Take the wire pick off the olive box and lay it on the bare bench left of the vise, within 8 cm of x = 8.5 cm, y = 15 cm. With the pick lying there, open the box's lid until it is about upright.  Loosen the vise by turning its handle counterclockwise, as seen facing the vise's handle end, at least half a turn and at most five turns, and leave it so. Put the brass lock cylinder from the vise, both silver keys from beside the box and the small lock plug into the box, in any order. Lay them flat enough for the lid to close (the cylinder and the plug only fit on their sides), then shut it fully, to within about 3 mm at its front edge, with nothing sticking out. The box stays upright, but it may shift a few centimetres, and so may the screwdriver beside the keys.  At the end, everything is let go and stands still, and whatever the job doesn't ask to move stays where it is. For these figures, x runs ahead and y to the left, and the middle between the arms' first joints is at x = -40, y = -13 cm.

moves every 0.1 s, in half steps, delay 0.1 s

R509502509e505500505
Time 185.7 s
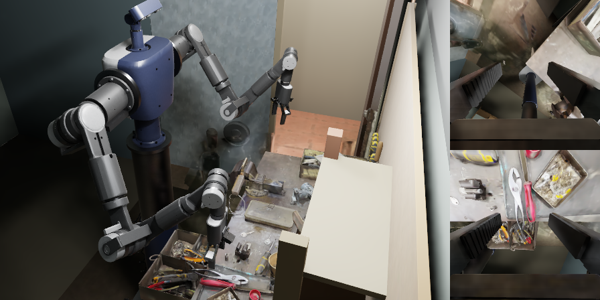C534 R487758477498600503465502406075e429724471 L556746675492599508538511408074e510721667

R527510532504496501500e519498515
R559516568510490500500e539492532
R585520604512486500500e558486550
R602520636512482498500e574476563
R610518661512480498500e582466574
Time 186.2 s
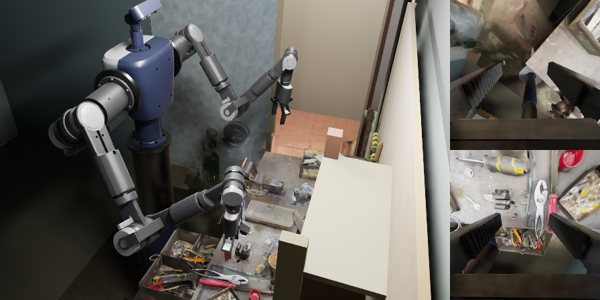C534 R503761493499599511472510404075e438722479 L556746675492599508538511408074e510721667

R606516676508478501500e588454584
R597514681500476500500e587444592
R583512675494476499500e581436593
R569510661490478498500e571432592
R557508637487480494500e558432586
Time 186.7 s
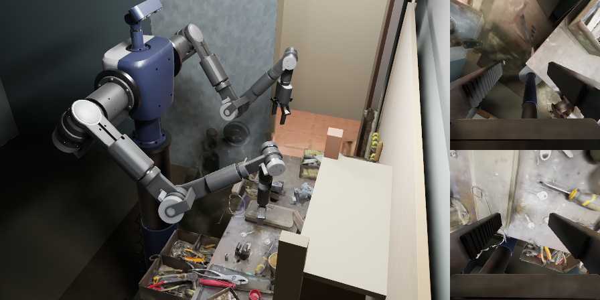C534 R529766537498599513490513401075e458710500 L556746675492599508538511408074e510721667

R547508608485484492500e544438576
R536508579483488493500e534444566
R524504553485490494500e524456551
R512500526490494498500e513474530
R503500508e504490512
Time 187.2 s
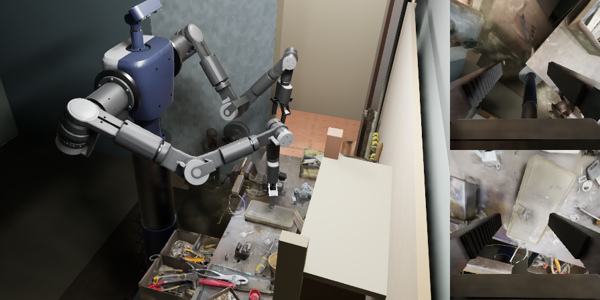C534 R539768560504600502502502400075e468696516 L556746675492599508538511408074e510721667

hold
R497504494
R497504494
R497504494
R497502496
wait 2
R491508497500500500460
R481516497500502500460
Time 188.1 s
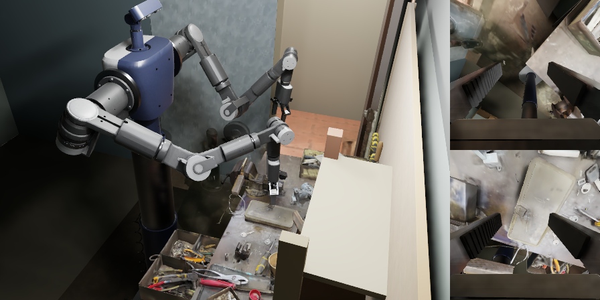C534 R540768560504600501502501400070e468695517 L556746675492599508538511408074e510721667

R479522495500502500460
R479522493500502500471
R479520493500502500490
R477522493500502500500
R479522495
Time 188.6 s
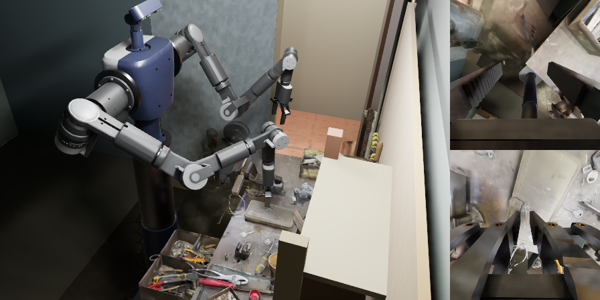C534 R535772559504600500500500400016e466701514 L556746675492599508538511408074e510721667

R483516496500502500500
R491516497e496502486
R500520498e498498490
R499520496
R500514498
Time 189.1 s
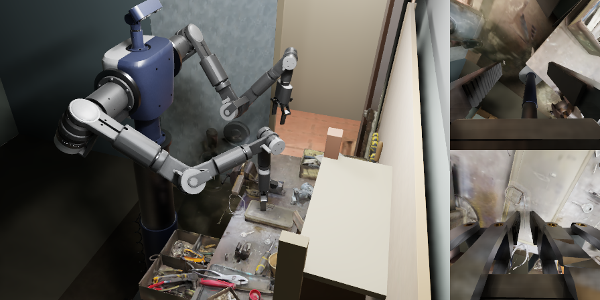C534 R532777559504600501499501400016e464704511 L556746675492599508538511408074e510721667

R500514500
R500508500500500500484
R498504500500500500484
R495506497500500500492
hold
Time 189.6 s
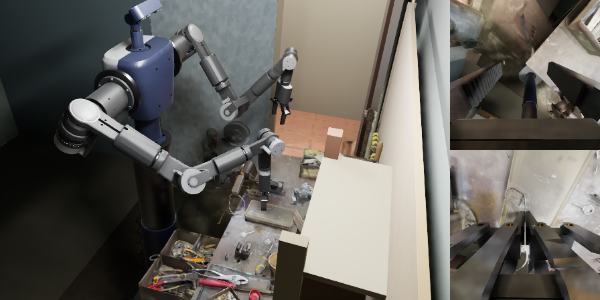C534 R533778559505600501499501400001e464704511 L556746675492599508538511408074e510721667

hold
hold
R498490500
R498478500
R502470500
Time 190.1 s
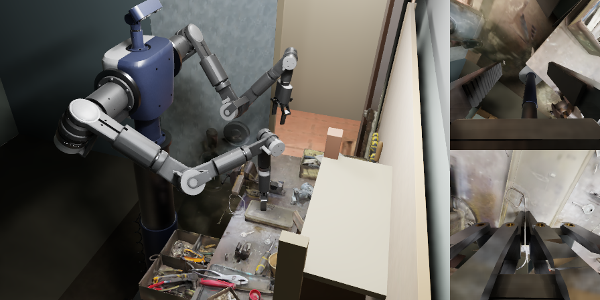C534 R532778558504600501498501400001e464704511 L556746675492599508538511408074e510721667

R504468499
R502470500
R502484500
R502494500e506488497
Re504490497
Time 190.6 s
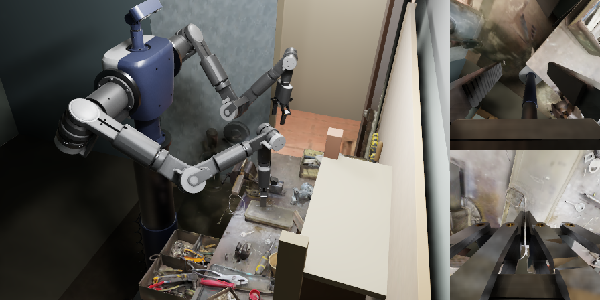C534 R531772558504600501499501400001e465702510 L556746675492599508538511408074e510721667

hold
hold
hold
R506500511502494498500e503498504
R523500543509478491500e501500508
R543498582515462479500e500502512
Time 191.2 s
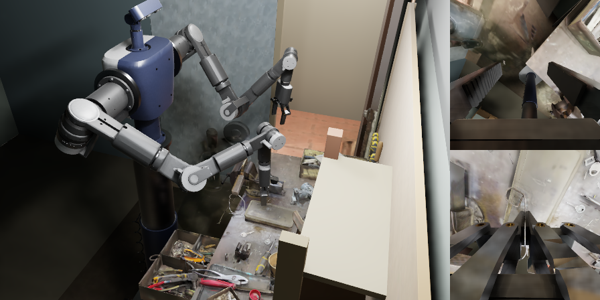C534 R533772561506600503503502400001e465701510 L556746675492599508538511408074e510721667

R552490615518450471500e498504514
R551480634519442467500e498506516
R546470641521442462500e498506516
R536466628519450465500e498506512
R522468602512460472500e498504512
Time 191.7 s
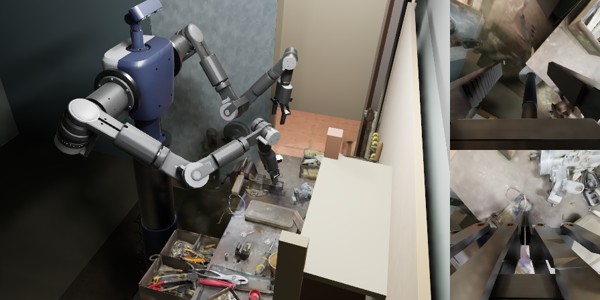C534 R547766592528592528551510414001e465702513 L556746675492599508538511408074e510721667

R512478563507476483500e500502510
R502490526503492493500e498502502
R499500504
hold
hold
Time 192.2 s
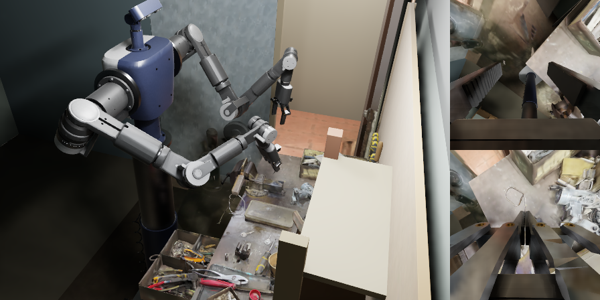C534 R549762603533587536564508423001e465702515 L556746675492599508538511408074e510721667

hold
R501506508502496500500e500502502
R501520530506486497500e499502508
R502538554507478495500e499504518
R504552566509474491500e498504529
R512556567510474488500e499504531
R519558556508478487500e499502533
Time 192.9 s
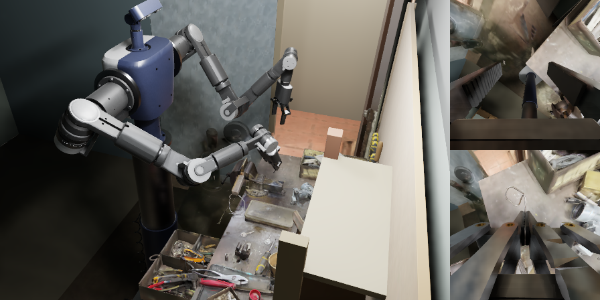C534 R551770615532582548577507436001e464703519 L556746675492599508538511408074e510721667

R524552541506484485500e499502531
R524542525504490485500e497502523
R516526510501496492500e498502512
R504512501e499500506
hold
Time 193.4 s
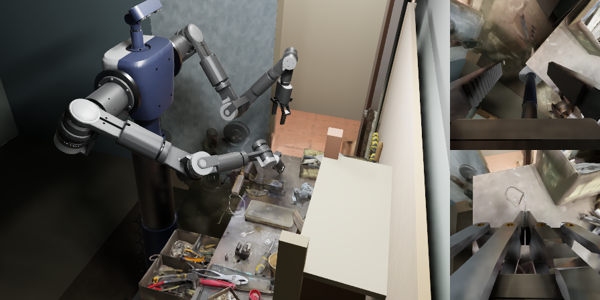C534 R556779622535576554584500445001e464704524 L556746675492599508538511408074e510721667

hold
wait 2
R500506500
R500512500
R500508502500500500516
R500502502500500500516
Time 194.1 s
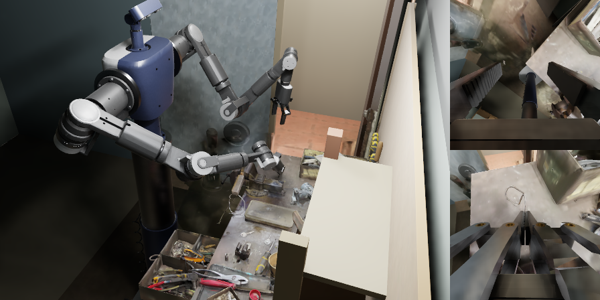C534 R556781622535576554584500445002e464704525 L556746675492599508538511408074e510721667

R500500500500500500514
hold
hold
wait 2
R497490496
R495478491
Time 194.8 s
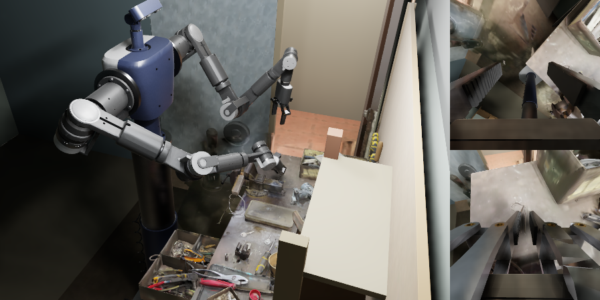C534 R556781622535576554584500445015e464704525 L556746675492599508538511408074e510721667

R494472489
R496480488
R499480494500498498485
R502474500500500500485
R504470501500500500493
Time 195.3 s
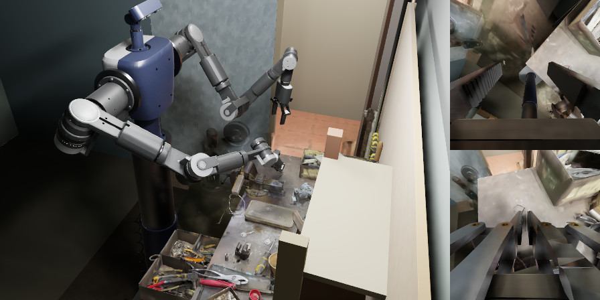C534 R555776621535576555584501445004e464703520 L556746675492599508538511408074e510721667

R504468501
R502470502
R502474500
R502486500
R502496500
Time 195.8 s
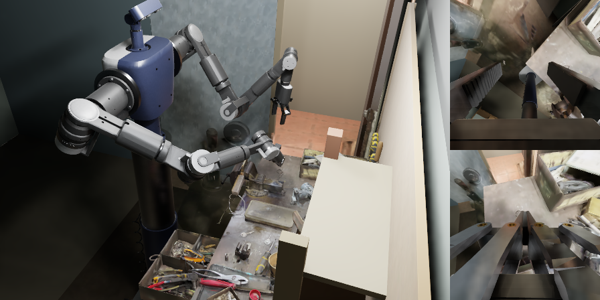C534 R555769621535576555584500446000e466700519 L556746675492599508538511408074e510721667

hold
hold
R496500499e497506496
R485498496505496503500e491516491
R474496492509492507500e484530486
R467494483511492508500e475544480
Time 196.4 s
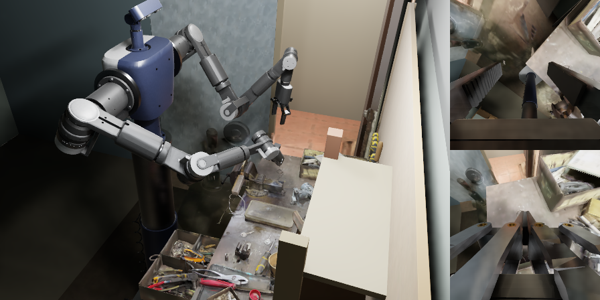C534 R553768621533576556585502448000e465702518 L556746675492599508538511408074e510721667

R461492470514490510500e466556475
R460490449517488507500e457566470
R464488427519488505500e446572466
R466492400519490503500e440574465
R467496376516492498500e431574462
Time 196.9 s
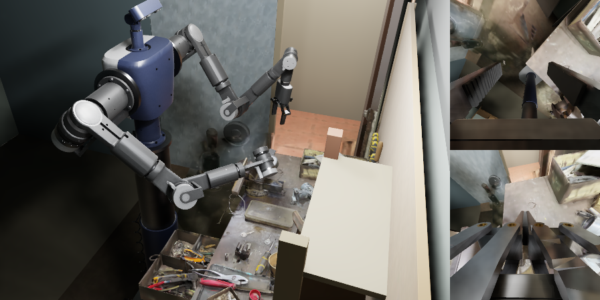C534 R543764609521569570591512461000e455717511 L556746675492599508538511408074e510721667

R463508352513494494500e425572459
R457518337509496493500e421566459
R448526330505498491500e421560461
R440532331500498490500e422552463
R435534340497498490500e426542467
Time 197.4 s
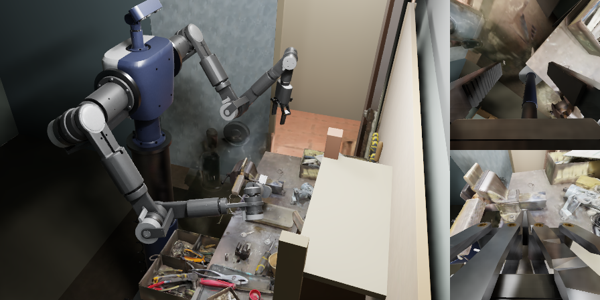C534 R532766570520561576595507469000e437733502 L556746675492599508538511408074e510721667

R434532356495500493500e435534470
R439528382495500495500e443526474
R450522413495500495500e459518480
R470514448e474510488
R488506477e491502495
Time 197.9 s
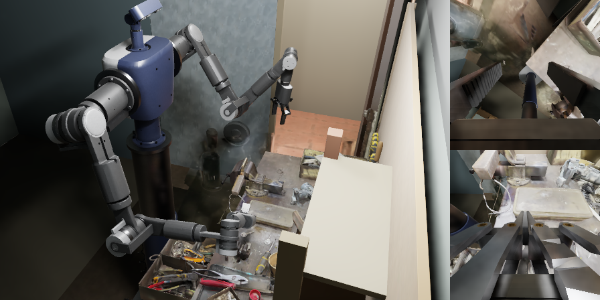C534 R517773540523563574596500470000e423741495 L556746675492599508538511408074e510721667

R497502494
hold
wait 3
L503500493500504498500e500500500
L510496474497516496500e500500498
L516492445495534495500e501498496
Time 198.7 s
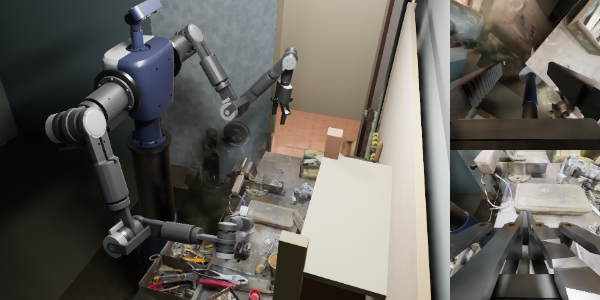C534 R516773538523563574595500470000e421741495 L556745674493599508536510407074e510721667

L518490418495550493500e501498494
L512490393495564491500e498498490
L498490369493576491500e498498488
L477492350493584493500e496498486
L451496342493590495500e496498484
